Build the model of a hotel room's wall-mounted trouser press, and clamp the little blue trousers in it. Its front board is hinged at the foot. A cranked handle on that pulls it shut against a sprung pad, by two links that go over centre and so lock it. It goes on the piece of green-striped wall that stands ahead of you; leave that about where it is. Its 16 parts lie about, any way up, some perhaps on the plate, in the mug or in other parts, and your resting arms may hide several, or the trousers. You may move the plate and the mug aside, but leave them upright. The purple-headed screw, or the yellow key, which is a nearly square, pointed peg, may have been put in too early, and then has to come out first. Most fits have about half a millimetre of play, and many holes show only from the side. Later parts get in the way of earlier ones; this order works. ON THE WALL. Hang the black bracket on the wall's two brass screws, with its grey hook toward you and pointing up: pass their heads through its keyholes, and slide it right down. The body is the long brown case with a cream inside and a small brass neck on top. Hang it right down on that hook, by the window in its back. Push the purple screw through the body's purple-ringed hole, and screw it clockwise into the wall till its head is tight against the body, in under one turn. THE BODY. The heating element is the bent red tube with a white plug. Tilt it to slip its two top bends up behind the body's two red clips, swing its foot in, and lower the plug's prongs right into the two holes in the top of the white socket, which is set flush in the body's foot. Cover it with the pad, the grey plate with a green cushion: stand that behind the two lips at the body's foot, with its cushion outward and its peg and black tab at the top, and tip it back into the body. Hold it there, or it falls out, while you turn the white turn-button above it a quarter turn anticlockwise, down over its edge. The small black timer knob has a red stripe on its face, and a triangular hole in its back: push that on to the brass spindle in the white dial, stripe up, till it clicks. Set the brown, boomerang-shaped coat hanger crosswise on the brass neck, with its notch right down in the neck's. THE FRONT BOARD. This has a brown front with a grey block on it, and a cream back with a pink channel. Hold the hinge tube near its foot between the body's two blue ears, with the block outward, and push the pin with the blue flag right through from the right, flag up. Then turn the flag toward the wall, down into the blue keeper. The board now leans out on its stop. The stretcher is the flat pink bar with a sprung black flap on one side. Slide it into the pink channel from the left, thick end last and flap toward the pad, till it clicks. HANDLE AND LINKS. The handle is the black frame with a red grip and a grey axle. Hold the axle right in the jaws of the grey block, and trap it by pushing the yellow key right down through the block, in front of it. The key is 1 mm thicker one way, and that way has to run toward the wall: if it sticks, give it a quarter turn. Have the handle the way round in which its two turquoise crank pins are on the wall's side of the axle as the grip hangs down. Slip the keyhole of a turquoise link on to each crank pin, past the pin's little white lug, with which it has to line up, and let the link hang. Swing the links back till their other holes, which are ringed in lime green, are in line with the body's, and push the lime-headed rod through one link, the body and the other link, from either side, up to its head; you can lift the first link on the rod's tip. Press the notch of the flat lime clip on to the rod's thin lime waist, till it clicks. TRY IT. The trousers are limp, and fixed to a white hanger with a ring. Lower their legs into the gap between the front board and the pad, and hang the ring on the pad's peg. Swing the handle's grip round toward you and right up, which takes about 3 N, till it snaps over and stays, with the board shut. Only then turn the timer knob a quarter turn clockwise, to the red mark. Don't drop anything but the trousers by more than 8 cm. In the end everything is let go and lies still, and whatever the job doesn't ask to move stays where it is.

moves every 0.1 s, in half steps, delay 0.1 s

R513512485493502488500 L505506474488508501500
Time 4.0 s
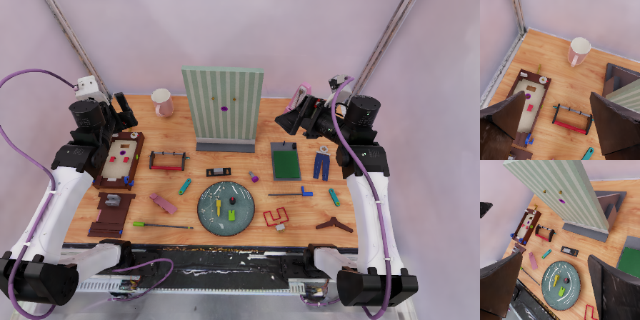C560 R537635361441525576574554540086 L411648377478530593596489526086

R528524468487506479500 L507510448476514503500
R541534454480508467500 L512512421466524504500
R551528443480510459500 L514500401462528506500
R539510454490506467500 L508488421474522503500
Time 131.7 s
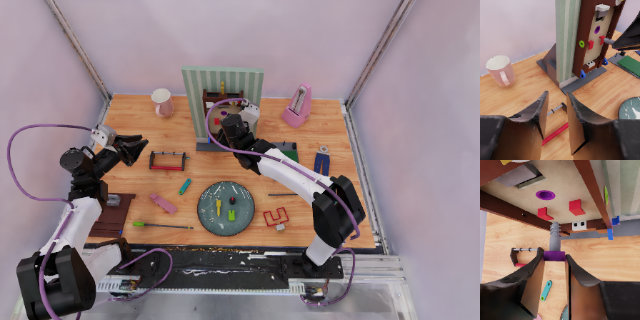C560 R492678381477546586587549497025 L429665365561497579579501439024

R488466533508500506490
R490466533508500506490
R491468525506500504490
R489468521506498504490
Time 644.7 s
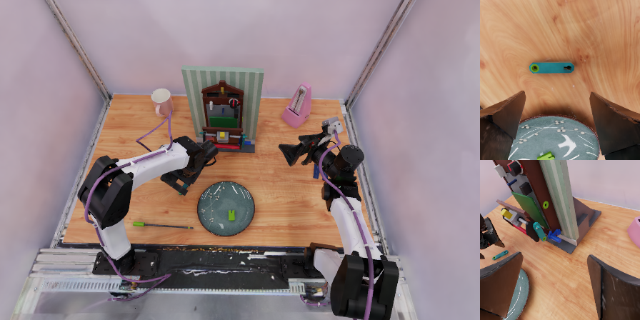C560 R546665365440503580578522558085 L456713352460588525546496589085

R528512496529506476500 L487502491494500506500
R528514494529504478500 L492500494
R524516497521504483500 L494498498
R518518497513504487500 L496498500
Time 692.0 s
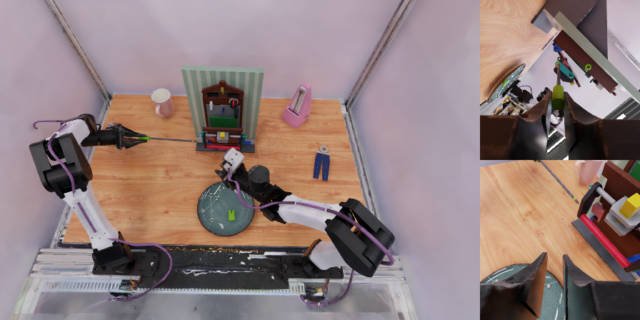C560 R486688352424515563562487578019 L417695387585538535507425566015

R525482523508536528500 L509522487487500491490
R525480521507534526500 L507520488488500493490
R527486518507532524500 L506514492492500494490
R527498514505534524500 L504504494
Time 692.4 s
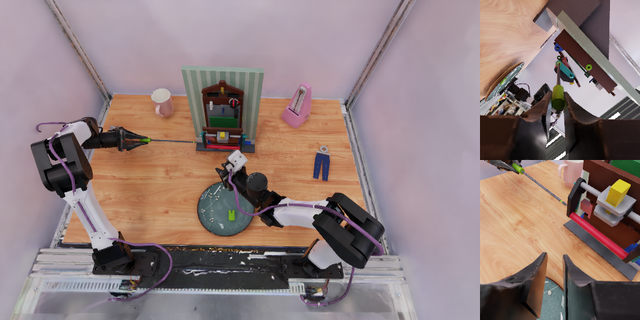C560 R487688354432507573572493569019 L417698386586537534504427568015

R529510512503534522500 L504496496
R527502510503530520500 L502496500
R527488510505524518500 L502496500
R527482509505518516500 L502496500
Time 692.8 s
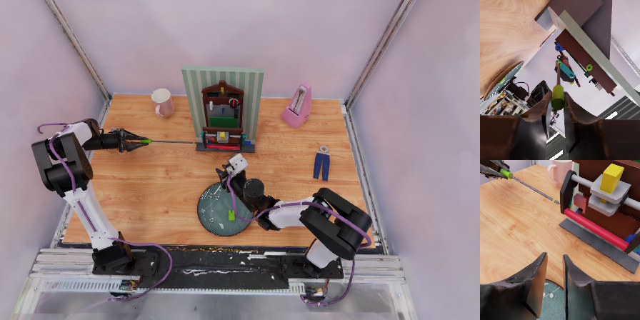C560 R488692355439504579579497561019 L418698386587536534503428569015

R524484507505514512500
R522492503502512508500
R522496503502510506500
R518498501502510506500
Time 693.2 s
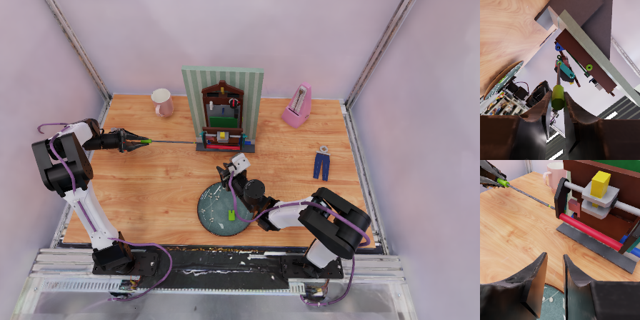C560 R489690356442500581581499558019 L418698386587536533503428570015

R512494501502506504500
R506492502
hold
hold
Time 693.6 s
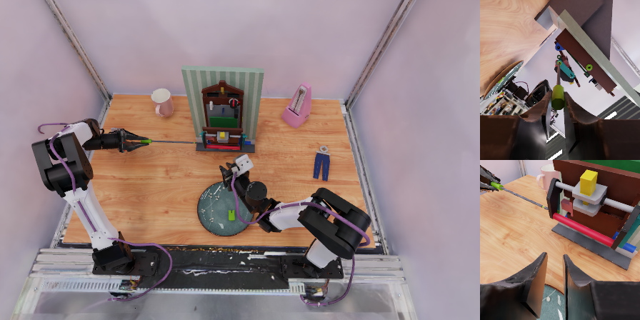C560 R491690356445498583583500555019 L418698386587536533503428570015

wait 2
L504498500
L510498499500502500490
L510498499
L514500501
L514500501500500498490
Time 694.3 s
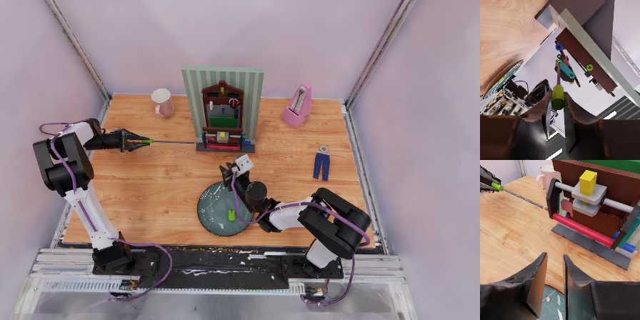C560 R491690356445498583583500555019 L419698386587536532503429570015

L510500501
L506496504
L500492506506500502490
L498492506506500502490
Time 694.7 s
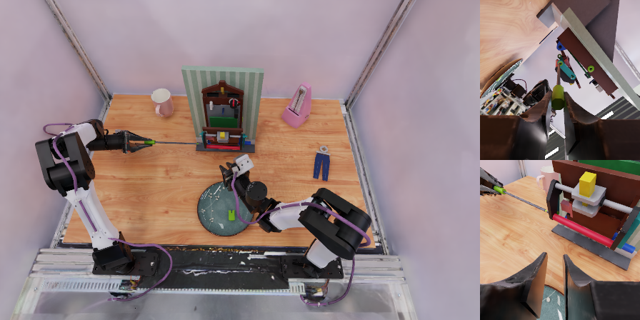C560 R491689356445498583583500555019 L421699385588536531503431572015

L498492504506500502490
L498492504506500502490
L498492504506500502490
L498492504506500502490
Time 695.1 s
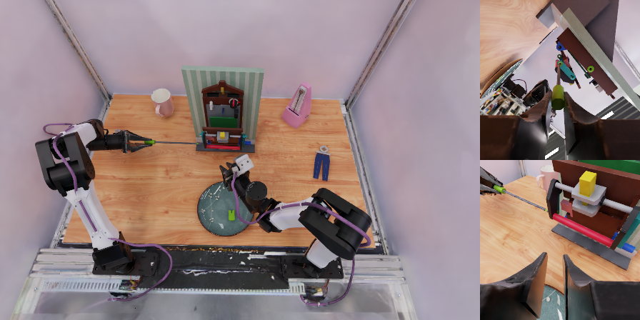C560 R491690356445498583583500555019 L421699386588536531503431572015

L498492502
L500492502
L500492500
L500492500
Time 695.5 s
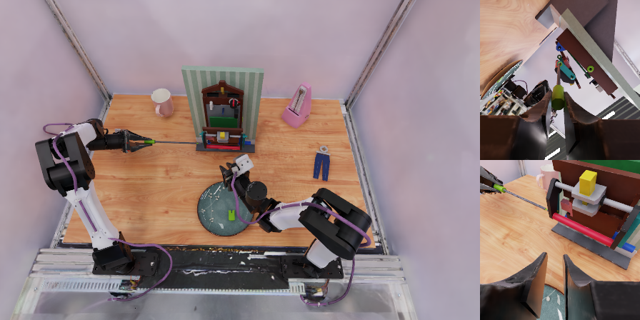C560 R491690356445499583583500555019 L421699386588536532503430571015

L500496500
hold
hold
hold
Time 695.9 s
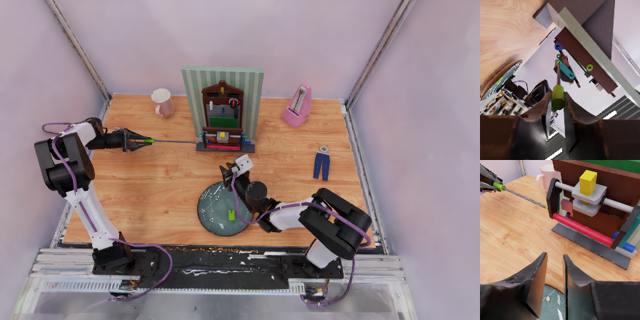C560 R491690356445499583583500555019 L421698386588536532503429570015

L504504500
L508504500
L512504499
L514502497
L514500497
L514500499
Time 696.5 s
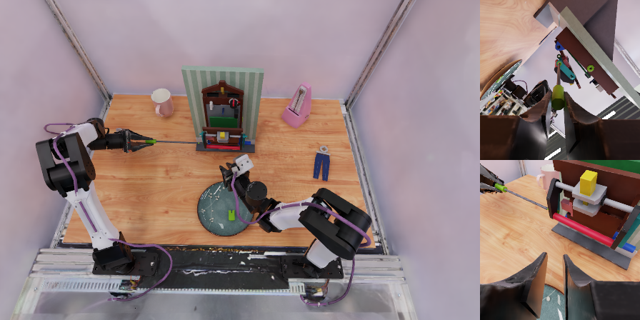C560 R491690356445499583583500555019 L423698386588536532503429571015

L514500499
L514502499
L510502499
L506502500
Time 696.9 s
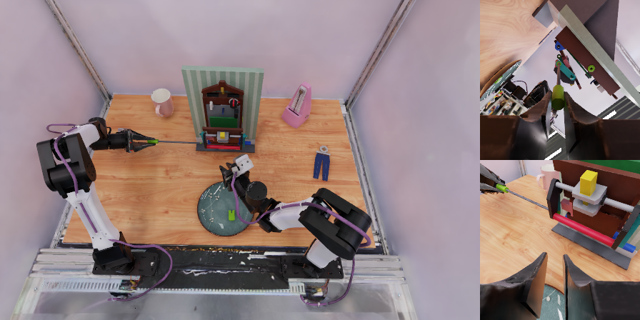C560 R491690356445499583583500555019 L424698386588536532503429571015

hold
hold
hold
hold
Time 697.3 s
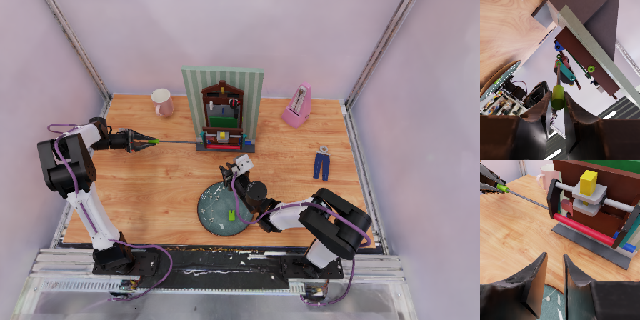C560 R491690356445499583583500555019 L425698386588535532503429570015

hold
L501500510
L501498522
L500494532
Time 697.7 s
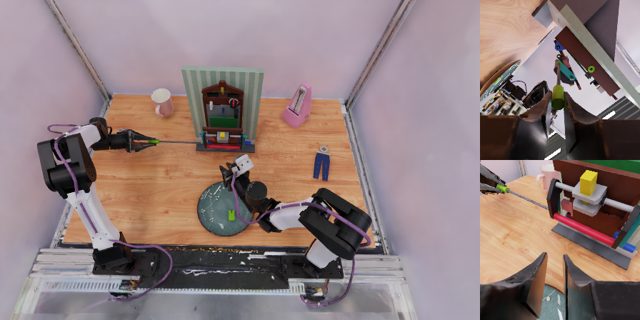C560 R491690356445499583583500555019 L425698386588535532503430571015

L498492542
L497494544
L498500542494500496490
L500504538490500495490
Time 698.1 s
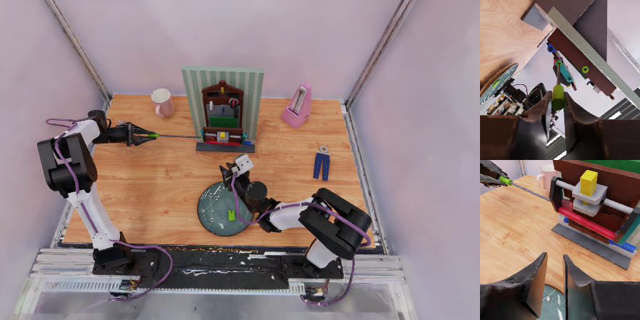C560 R491690356445499583583500555019 L425694391587536534505426567015

L500506536488500495490
L502502530488500495490
L502500528486498495490
L501498524486498495490
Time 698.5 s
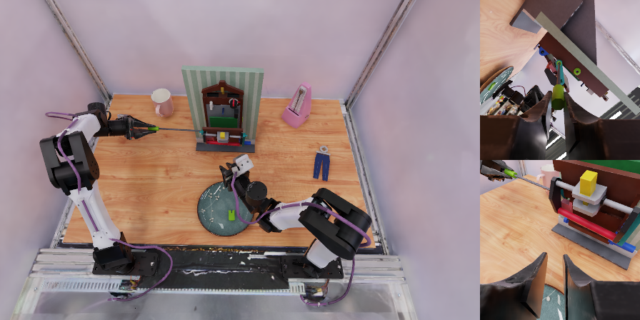C560 R491690356445499583583500555019 L425690396587536534505425566015

L501498524486500495490
L499496522488500495490
L499498520488500497490
L499498514488500495490
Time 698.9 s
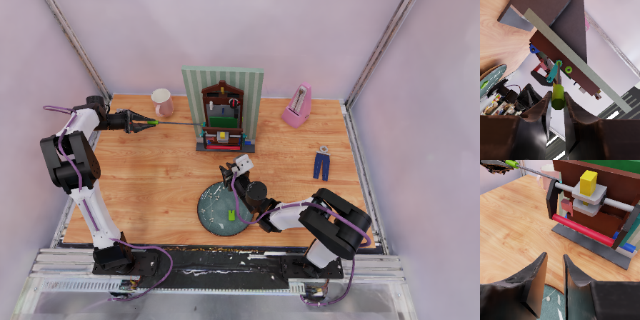C560 R491690356445499583583500555019 L426685399587536534504426567015

L499496514488500497490
L499496512488500497490
L499494510488500497490
L498498504488500497490
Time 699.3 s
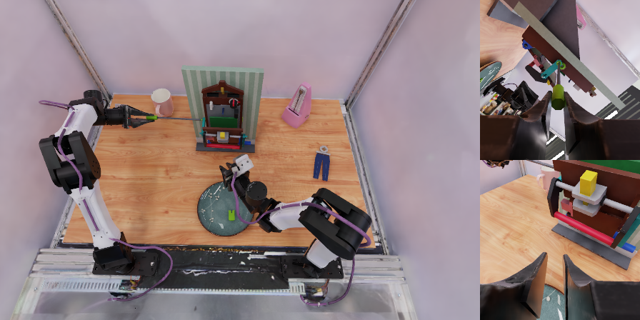C560 R491690356445499583583500555019 L426680400587536534504426567015

L496494502488500495490
L498498502490500495490
L498500504492500494490
L498504504494500494490
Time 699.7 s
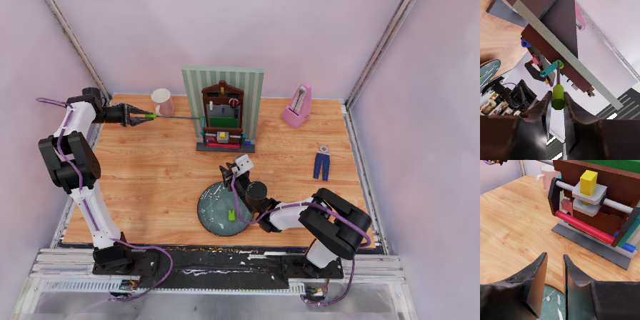C560 R491690356445499583583500555019 L425678400586538534505427568015

L498504504494500492490
L498504504494500492490
L498504504494500492490
L498504504494500494490
L498504504496500494490
L498504504496500494490
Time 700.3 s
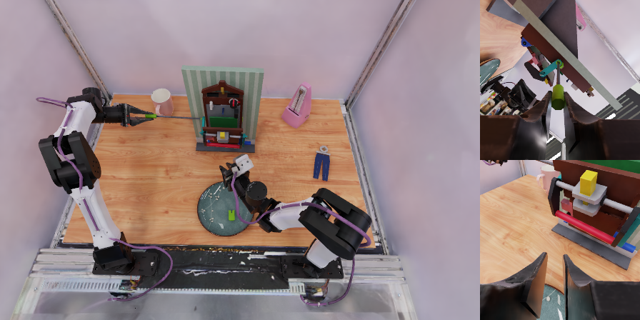C560 R491690356445499583583500555019 L425678400586538533505428570015

hold
hold
hold
L500496502
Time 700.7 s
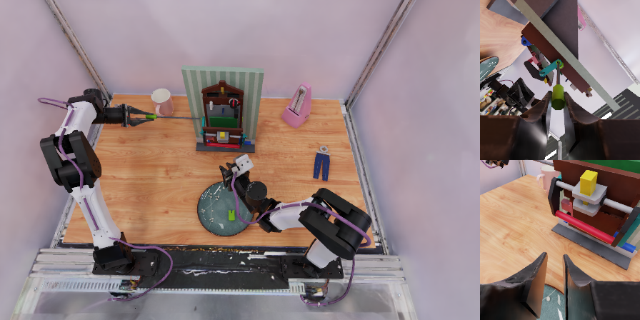C560 R491690356445499583583500555019 L425679400587537532503430571015

L500496502
L500496502
L500496502
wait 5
L502494502502504498490
L502492504502506496490
L502492502502506496490
L502504494
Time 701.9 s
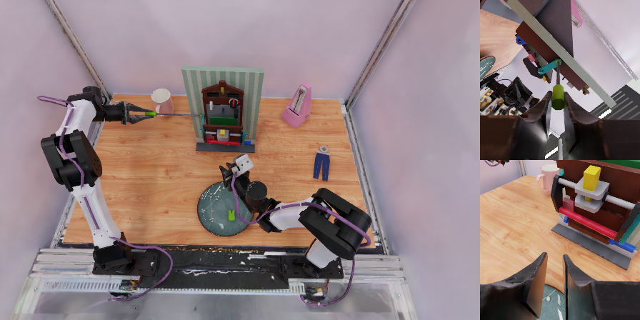C560 R491690356445499583583500555019 L425676402589533532501428569015

L502520492496502506490
L500528492497502510490
L500530494497502512490
L500530496497500512490
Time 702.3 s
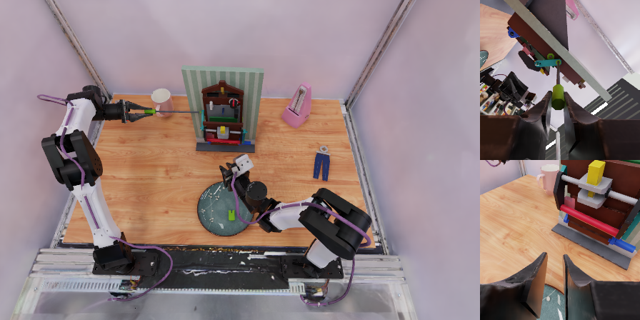C560 R491690356445499583583500555019 L426674401590529531500428570015

L498526498497500512490
L498518500499500512490
L500514500498500508490
L500510500498500506490
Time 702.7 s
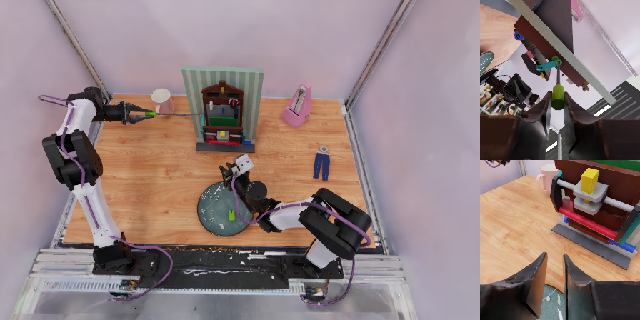C560 R491690356445499583583500555019 L426676401590532530502429570015

L500510502
L500510502
L500508502
L500508502
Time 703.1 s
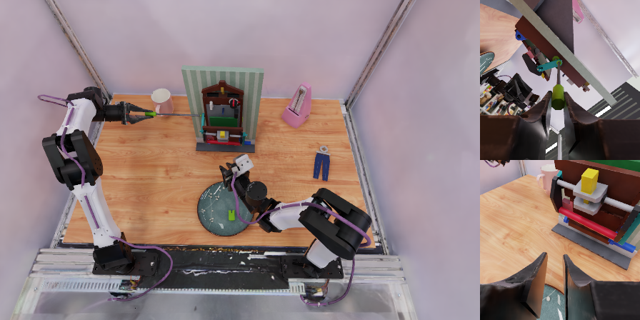C560 R491690356445499583583500555019 L426676400589533530502429570015

L500508502
L500508502
L500506500
L500506500
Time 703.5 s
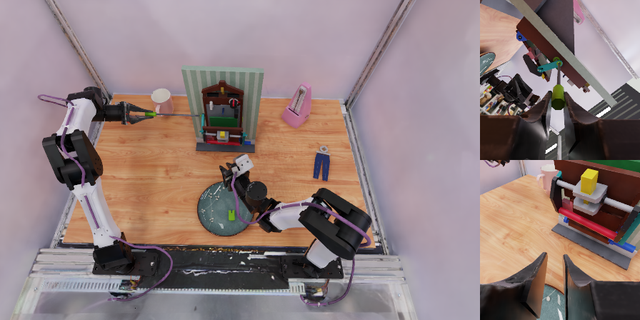C560 R491690356445499583583500555019 L425677401589534530503429571015

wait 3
L504502500
L508502500
L508502500
L508500500
L508500498
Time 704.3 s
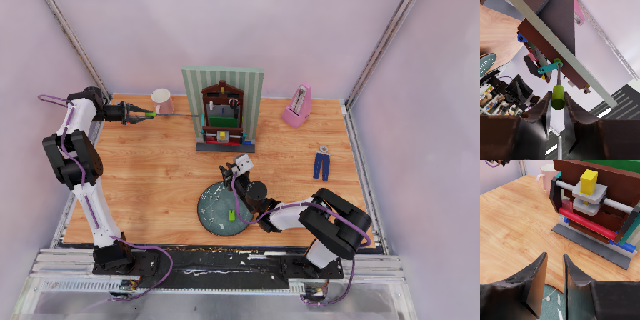C560 R491690356445499583583500555019 L425677401589535530503429571015

L508500498
L508500498
L508500498
L508500498
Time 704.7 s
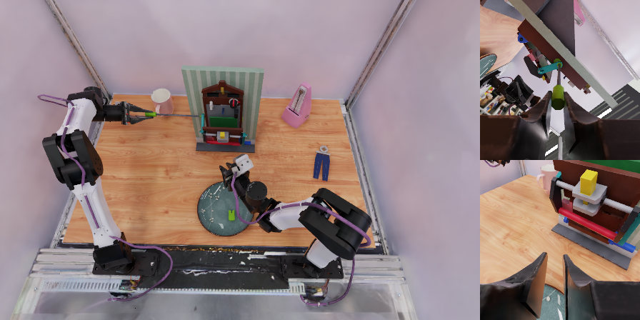C560 R491690356445499583583500555019 L425678401589535530503429571015

L508498498
L506496498
L506492498
L506492496
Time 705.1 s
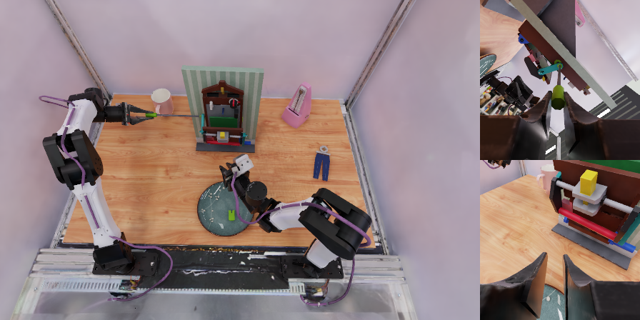C560 R491690356445499583583500555019 L425679401589535530503430571015

L506492496
L506492496
L508492498
L512492497
L514492497
L518492495
L520488495
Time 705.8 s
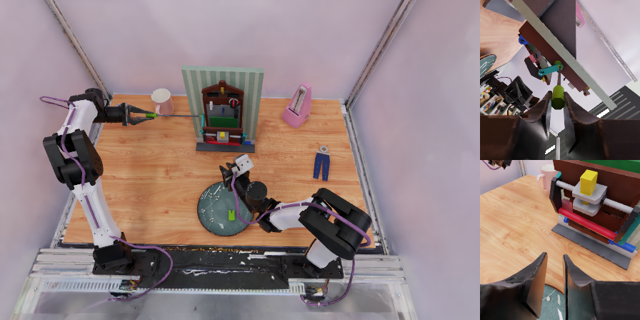C560 R491690356445499583583500555019 L425680401589535531502431572015

L522484495
L522480495506502502490
L522478495506502502490
L522478495506504502490
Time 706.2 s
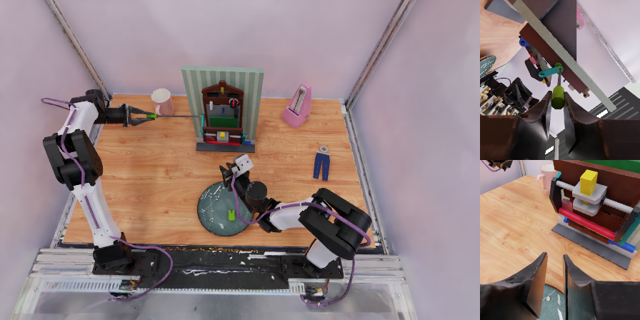C560 R491690356445499583583500555019 L426681401588535532501431572015

L522476495506504502490
L522478493504506500490
L522476493504506500490
L522476493504506500490
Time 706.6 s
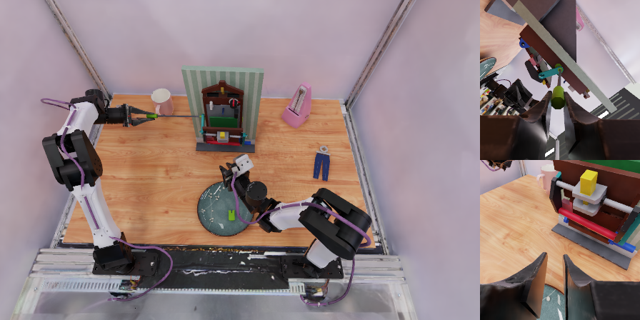C560 R491690356445499583583500555019 L426681402588535532501431572015

L522476493504506500490
L514476493506506500490
L508476494506504500490
L504476494506504500490
L498476494506504500490
L492476494506504500490
L494478494506504500490
L494480494504504498490
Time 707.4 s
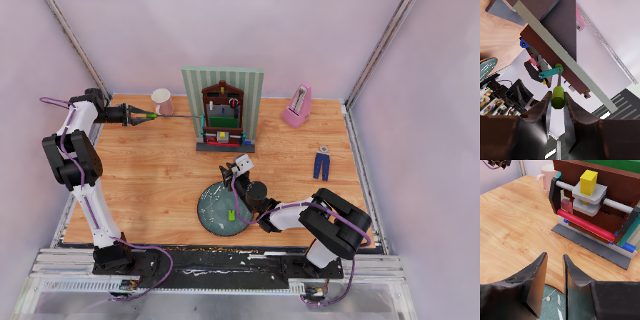C560 R491690356445499583583500555019 L425680401587537532503430571015

L494486496502504494490
L494484498502502494490
L492484500502500492490
L492488502499500490490
